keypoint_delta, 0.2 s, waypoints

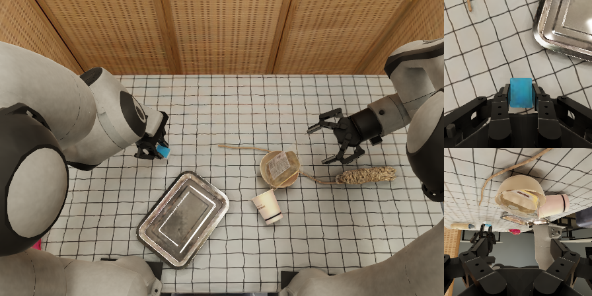R 261 712 297, -85 45 -28, 32 1 -95, 85. L -181 806 325, 29 95 -10, -33 0 -94, 28. Camera 866, 1 93 38, 100 -1 0

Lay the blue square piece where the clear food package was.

R500500500499500504501500496 L499498499509500527490500474
